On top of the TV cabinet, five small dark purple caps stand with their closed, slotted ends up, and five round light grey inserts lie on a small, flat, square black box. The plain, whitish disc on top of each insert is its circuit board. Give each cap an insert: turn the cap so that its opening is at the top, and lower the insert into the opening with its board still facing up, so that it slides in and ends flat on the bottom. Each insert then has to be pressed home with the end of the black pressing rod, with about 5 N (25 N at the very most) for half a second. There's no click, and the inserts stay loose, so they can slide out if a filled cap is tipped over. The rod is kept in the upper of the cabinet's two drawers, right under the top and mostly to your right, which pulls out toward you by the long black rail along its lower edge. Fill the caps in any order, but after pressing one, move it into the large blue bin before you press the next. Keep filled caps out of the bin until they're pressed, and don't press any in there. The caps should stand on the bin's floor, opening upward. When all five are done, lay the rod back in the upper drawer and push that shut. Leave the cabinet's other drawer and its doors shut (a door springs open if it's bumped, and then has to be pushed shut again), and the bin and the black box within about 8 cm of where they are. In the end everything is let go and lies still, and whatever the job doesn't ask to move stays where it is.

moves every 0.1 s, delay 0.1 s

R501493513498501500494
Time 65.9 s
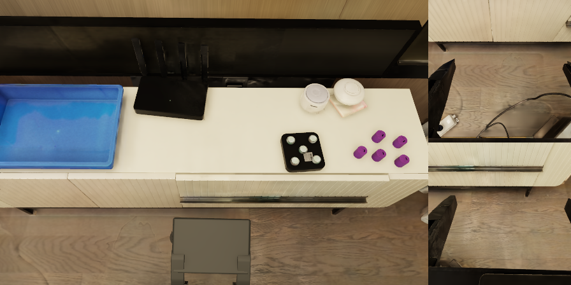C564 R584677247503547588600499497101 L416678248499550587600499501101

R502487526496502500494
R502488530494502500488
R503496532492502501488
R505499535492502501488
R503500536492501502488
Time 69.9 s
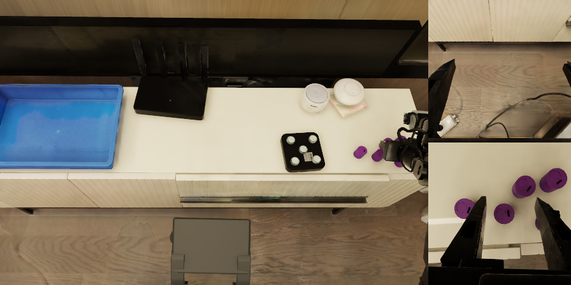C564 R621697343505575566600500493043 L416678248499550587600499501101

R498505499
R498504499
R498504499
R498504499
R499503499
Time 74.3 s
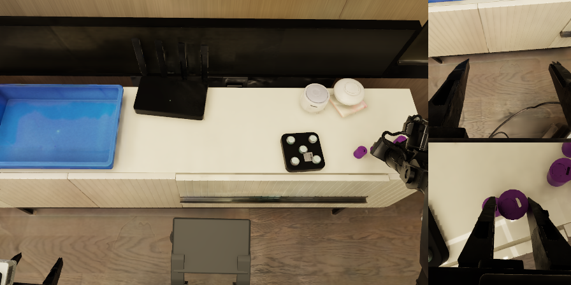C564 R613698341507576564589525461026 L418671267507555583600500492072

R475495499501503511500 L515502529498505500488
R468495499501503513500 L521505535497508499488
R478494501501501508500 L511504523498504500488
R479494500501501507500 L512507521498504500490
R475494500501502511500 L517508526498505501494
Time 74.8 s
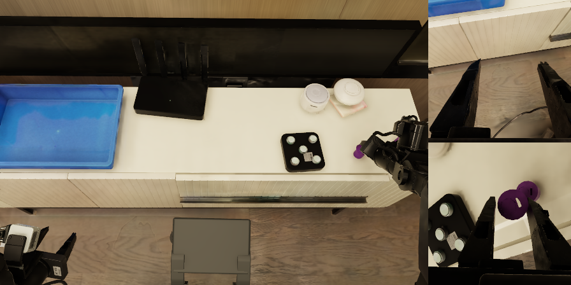C564 R603696340497576565581539457027 L425672280514557581599499484050

R468494500501502513500 L522513531497506501500
R479495500501501508500 L515509520498504500500
R477495500501501508500 L516509518499502498500
R471494500500503512500 L521508522500502496500
R468494499500502513500 L524512523499503496500
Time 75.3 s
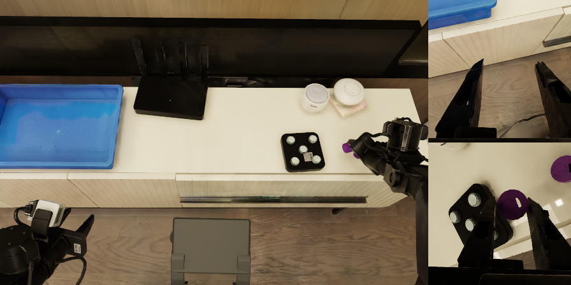C564 R592695340487575565570553453027 L433676291520559578597498478046

R465493499500502514500 L525509521500501491500
R462493499499503516500 L528505520502499486500
R468494499499501512500 L522504514502500489500
R468494499499501512500 L522505513501500488500
R464494499498503515500 L525503516501499485500
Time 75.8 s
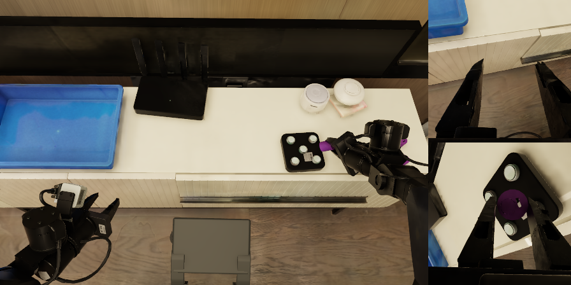C564 R576693340473571565553567448027 L444679300529553579596481478046

R469495499499501512500 L522504513501500488500
R468495499498501512500 L522504513501500488500
R465494499497502515500 L525503516501499485500
R469494499498501512500 L521504514500500488500
R469496499497501512500 L522504514500501488500
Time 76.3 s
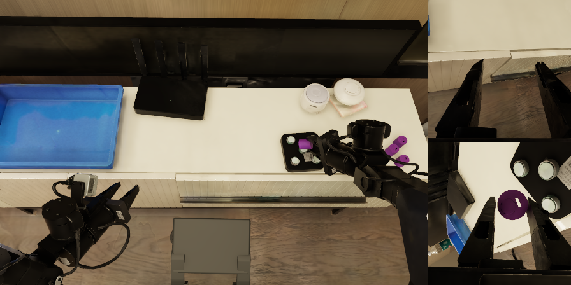C564 R561690340460566564533575443027 L455681307539544581589459479046

R464496498496502515500 L525501517501500484500
R469496499497500512500 L522503514500500488500
R468497498496500512500 L522505513499501488500
R465498498494502514500 L526502516500501484500
R469497499496500511500 L521503514500501488500
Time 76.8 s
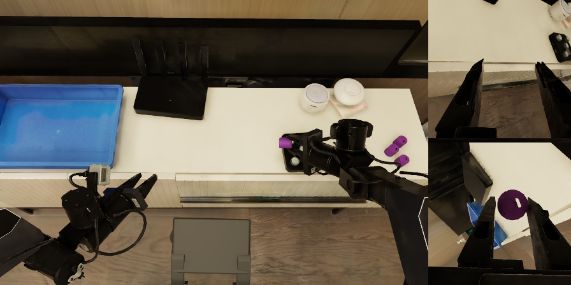C564 R547688339449561561513575436027 L465681314549533581577439479046

R468497499496499512500 L522505513499502489500
R464496499494501515500 L525501516499502485500
R469498499495500511500 L521502514500502488500
R468498498495499511500 L522504513499502488500
R464496499493500514500 L525502516498502485500
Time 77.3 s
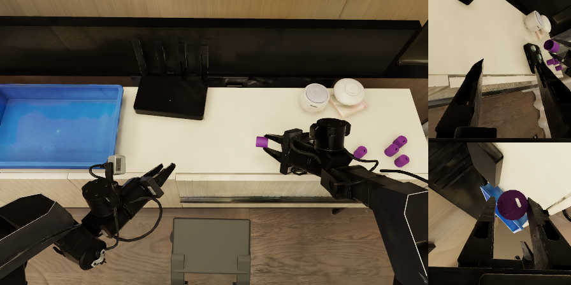C564 R533686338438554557496570429027 L476683321557523579561423478046

R469497499495500511500 L522502514499502488500
R483500499498499505500 L524504515499503487500
R494501500 L529502518498504483500
L520503513499503489500
L521503513498503489500
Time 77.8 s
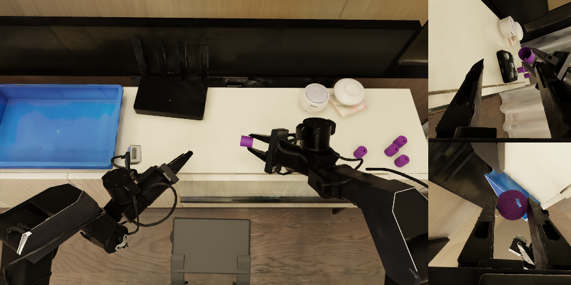C564 R524685338432550554488565425027 L487684329565511575539410479046

L526500517497504484500
L521502513499504489500
L522505512498504490500
L525502516497505485500
L520503512498504489500
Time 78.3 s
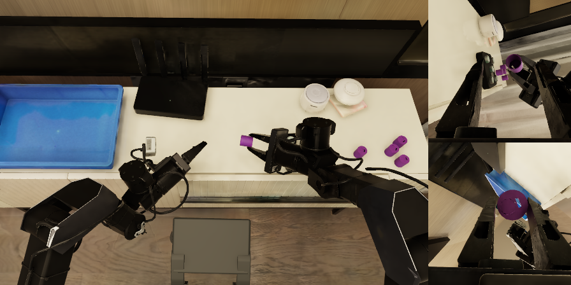C564 R524685338431549554488565425027 L497684335570499571516403482046

L519506509498504493500
L519502510497504492500
L520500510498504491500
L515502506499503494500
L513502502500502497500
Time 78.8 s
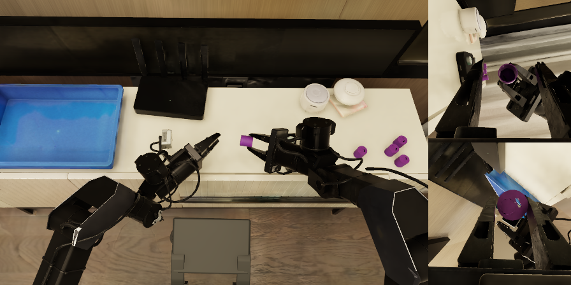C564 R524685338431549554488565425027 L506685341574490567500401485046

L512501500
L512500498
L510501498
L509501499499501499500
L509501499
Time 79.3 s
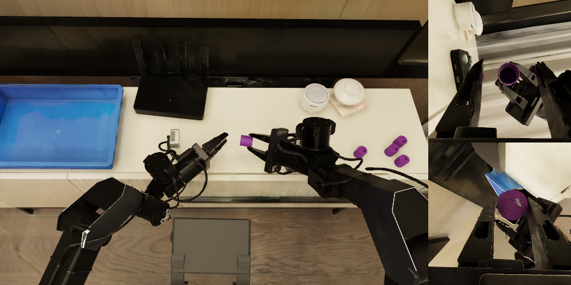C564 R524685338431549554488565425027 L511685341575488565498401485046

L510501499
L507501498
L504501499
hold
hold
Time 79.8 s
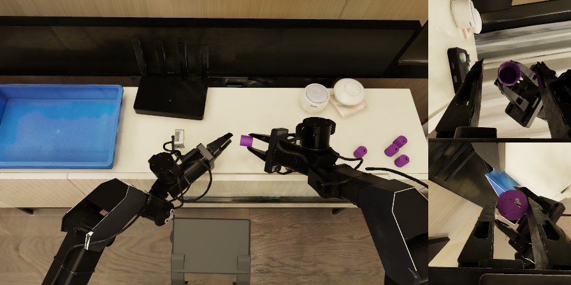C564 R524685338431549554488565425027 L513686341575488565497401485046

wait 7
L507499499
L512498498
L513498496
L511499497
L509500499
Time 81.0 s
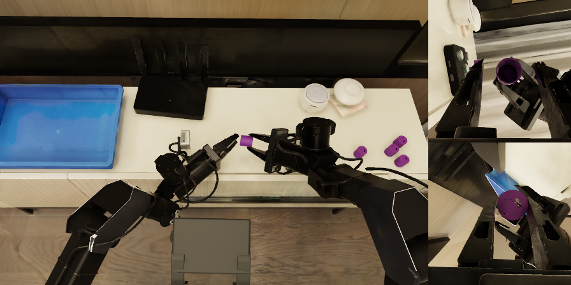C564 R524685338431549554488565425027 L517685340575488565497401486046

L509500499
L508500499
L507500499
L507500499
L506500499
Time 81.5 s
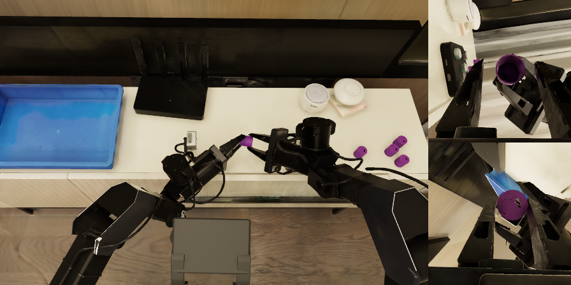C564 R524685338431549554488565425027 L521685339575488565497401486046

L504500499500500500494
L501500500500500500494
L500499500500500500488
L500500500500500500488
L499499500500500500488
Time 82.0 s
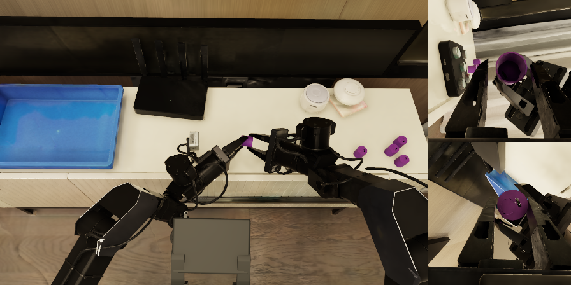C564 R524685338431549554488565425027 L523685339575489565497401486034

L500500500500500500488
L500500500500500500488
L500500500500500500488
L500500500500500500494
L500500500500500500494
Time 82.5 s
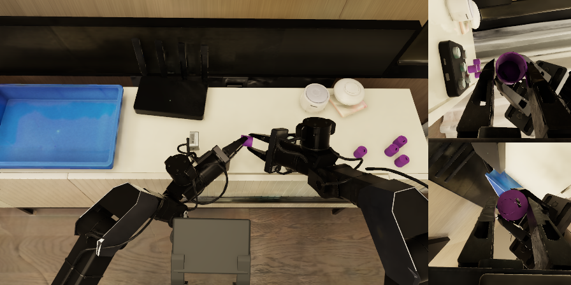C564 R524685338431549554488565425027 L523685339575489565497401486025

L500500500500500500494
L500500500500500500504
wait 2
R500500500500500500518
R501500500500500500518
R500500500500500500512
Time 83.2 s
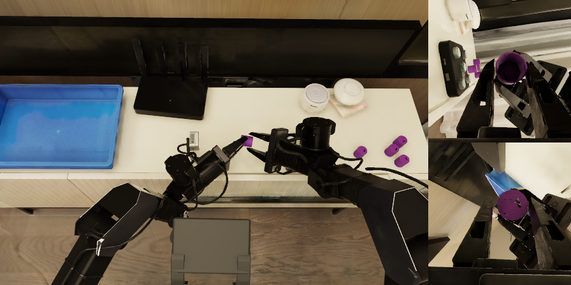C564 R524685338431549554488565425037 L523685339575489565497401486025

hold
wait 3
R510500498501500499500 L493500501501500501500
R520500497 L486500502
R523502499505498493494 L485501502503498507500
R519500503510495488494 L487502502505496513500
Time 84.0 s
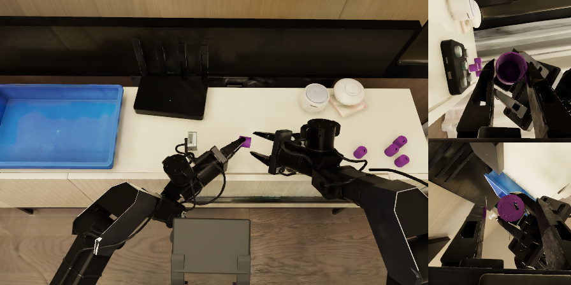C564 R527686338432550553490566426042 L521686339576490565499401485025

R513500504511494486495 L493502500505497516500
R512501505511494486500 L495503498505498518500
R511500505511493485500 L497504497506499518500
R511501505511493485500 L497503497506499518500
R511501505511492485500 L497504497505500518500
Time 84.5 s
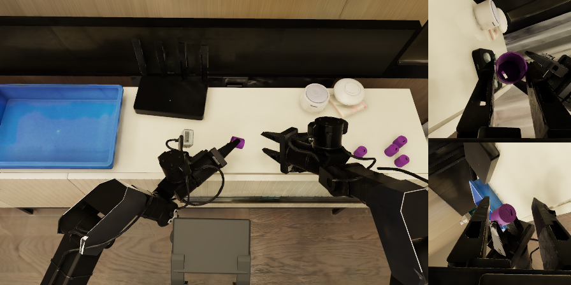C564 R533688339438555556517579440037 L517688339573505568530408475025

R511501505510492485500 L497503496505500518500
R511502505509492485500 L497502497505501518500
R511502505509492485500 L498503497504502517500
R511503505509492484500 L497503497505502517500
R511503505509492484500 L496503497505502518500
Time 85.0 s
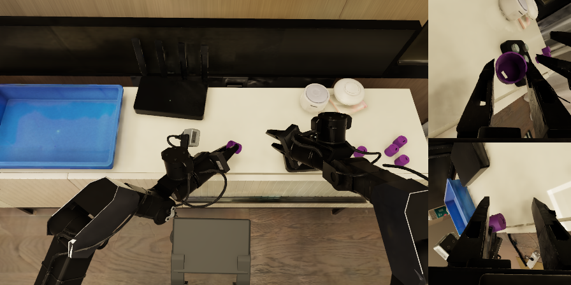C564 R538688341445560558546580460037 L515691338569523568558426466025

R510504504508491485500 L497502497505503518500
R511505504508491485500 L497502498504503518500
R511505505508491484500 L497501498504504517500
R511505504507491484500 L498501498504505517500
R510504504507491484500 L497501499504505517500
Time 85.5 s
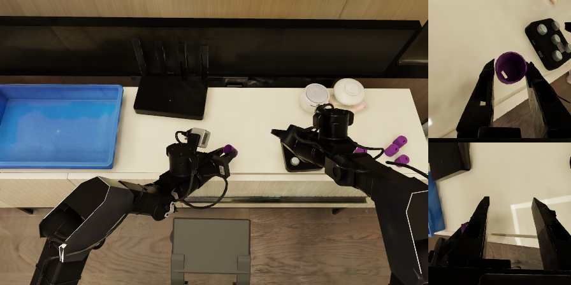C564 R543690344453565560572568482037 L513694336563539567576451457025

R511504504507490484500 L497502498504505517500
R510504504506490484500 L497502498504506517500
R511505505505490484500 L498502498503507517500
R511505505505490485500 L498504499503507517500
R511505504505490484500 L497506499503507517500
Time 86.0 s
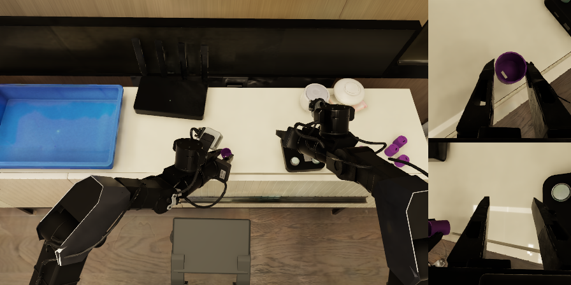C564 R548691346462570561589545505037 L511697335555554563582480446025

R511506504505490484500 L499518499502506515500
R509505504504490486500 L501528499501506512500
R507504502502494491500 L501527498500504508500
R508504502502493489500 L499518499499501504500
R509504503504490485500 L498511502
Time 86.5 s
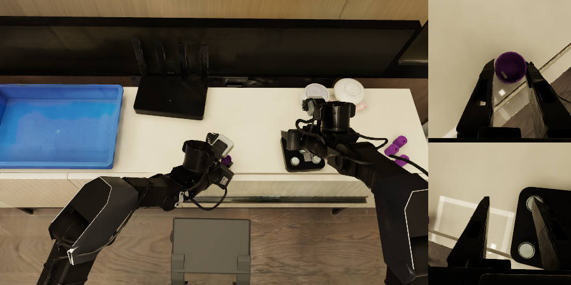C564 R553693348469573561595522522037 L511705334549563560578498437025

R510506504504489485500 L498505503
R509509503503490486500 L498503502
R507513502501495491500 L498501502
R503514500499498497500 L498500503
R502513499 L498500503
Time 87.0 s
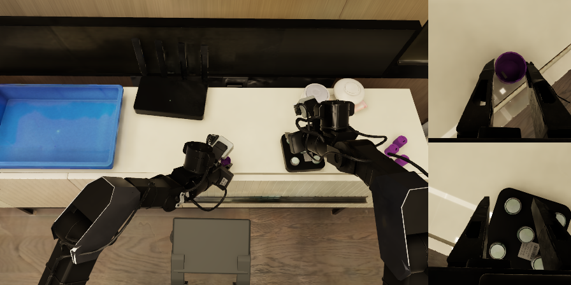C564 R557695350475575561593501536037 L511707334549564560578499438025

R502511500 L499500502
R501511499
R501511499500499499500
R501512498
R501508499
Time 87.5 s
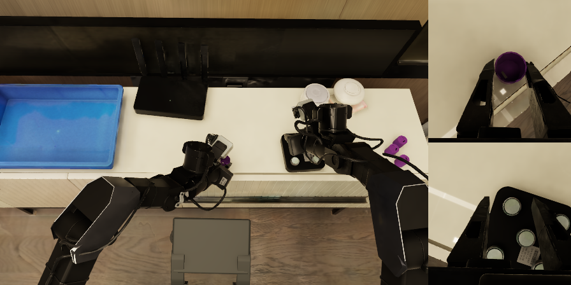C564 R557699350475575561593500537037 L511707334548564560578499438025

R501506499
R500503499
hold
hold
L500502500
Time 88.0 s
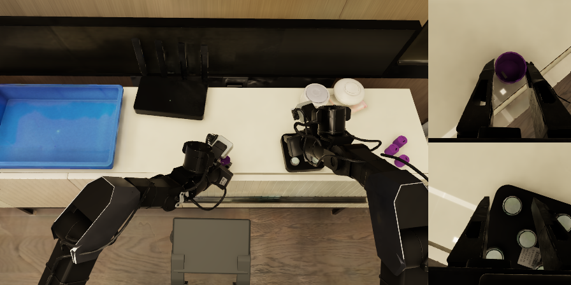C564 R557701350475575561593500537037 L511707334548564560578499438025

L500504500
L499506500
L499507499
L500507499
L500507499
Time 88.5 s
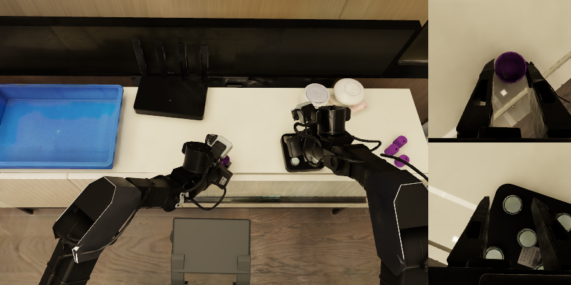C564 R557701350475575561593500537037 L511708335548563561579499438025

L500507499
L500507499
L500500500
hold
hold
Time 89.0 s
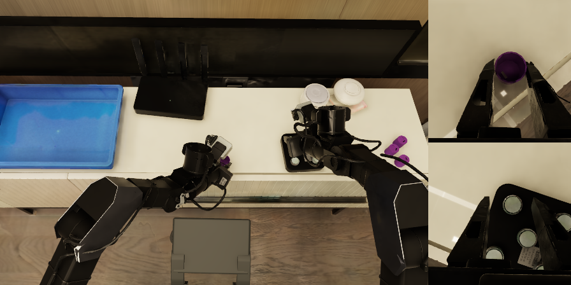C564 R557701350475575561593500537037 L511709335548563561579499438025

L500502499
L500502499
R502510501 L500502499500500500517
R503520502 L500502499500500500517
R503523500 L500500500500500500511
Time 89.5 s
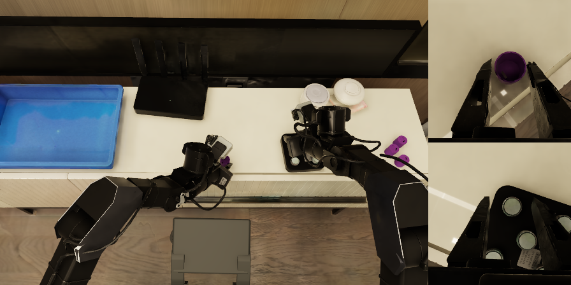C564 R558702351475575562593500537037 L511709335548563561579499438035

R502521498
R500511499499500499494
R500504500499500499494
R500500500500500500488
R500499500500500500488
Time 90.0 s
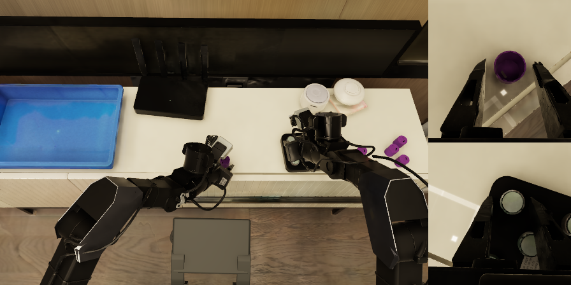C564 R558709350476576560593500537030 L511709335548563561579499438041

R500498500500500500488
R500498500500500500488
R500499500500500500489
R500500500500500500489
R500500500500500500494
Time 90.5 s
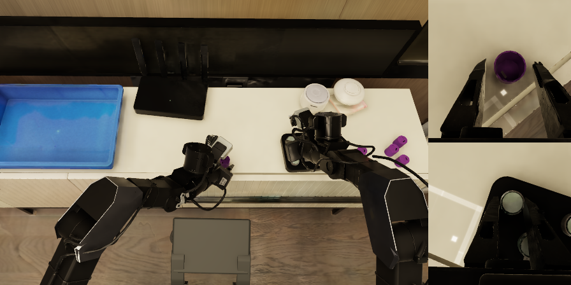C564 R558709350476576561593500537020 L511709335548563561579499438041

R500500500500500500494
R500500500500500500494 L500491500
R500500500500500500504 L500484500
L501480500
L502480501
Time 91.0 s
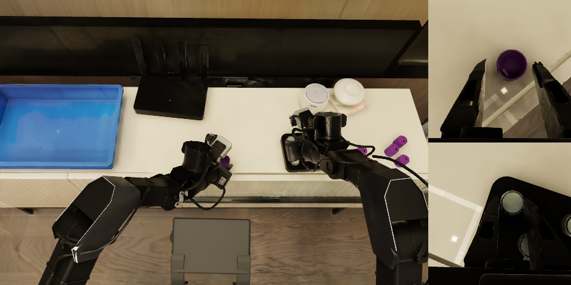C564 R558709350476576561593500537020 L510707335548564560579500438041

L503485499
L502489499
L502490499
L502490499
L502490499
